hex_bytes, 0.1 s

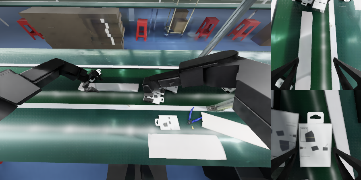R 134 560 273, 32 94 -9, -27 1 -96, 100. L -253 452 303, 58 82 0, 0 0 -100, 98. Base. Camera 590, 0 86 51, 100 0 0

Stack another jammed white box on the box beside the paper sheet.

7CD80A80C8017FC7F8000800800800800800800000800800800
